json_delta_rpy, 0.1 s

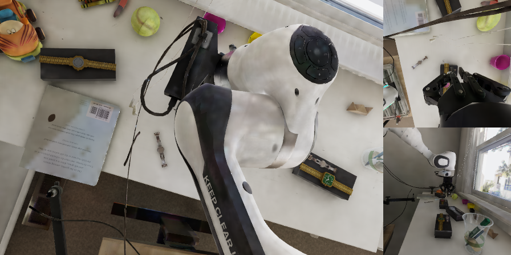R 542 160 77, 3 17 -99, 98 -20 -1, 22. Camera 388 282 709, 11 -19 -98, 19 -96 21

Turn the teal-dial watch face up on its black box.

{"arm": {"position": {"x": 2.0, "y": 13.8, "z": 0.5}, "rotation": {"roll": 3.7, "pitch": -0.3, "yaw": 1.5}, "grip": 0.31}}
